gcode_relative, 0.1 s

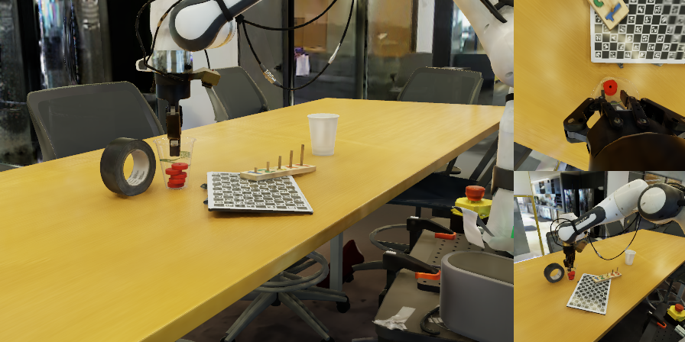R 718 45 88, 1 0 -100, -53 85 -1, 41. Camera -34 1153 349, 43 -87 -23, -90 -44 -2

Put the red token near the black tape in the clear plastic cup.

G91 G1 X-1.1 Y-0.2 Z13.9 A0.0 B0.0 C0.0 S41.6
